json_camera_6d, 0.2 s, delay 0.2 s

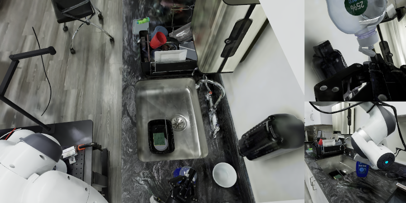R 152 271 746, 52 -78 35, -80 -59 -14, 6. Camera 1085, -1 -45 -89
{"arm": {"position": [0.152, 0.271, 0.746], "rotation": [-0.315, 0.211, 0.925, -0.795, -0.591, -0.136], "gripper": 0.006}}

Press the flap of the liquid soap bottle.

{"arm": {"position": [0.143, 0.271, 0.757], "rotation": [-0.323, 0.247, 0.914, -0.801, -0.586, -0.124], "gripper": 0.006}}
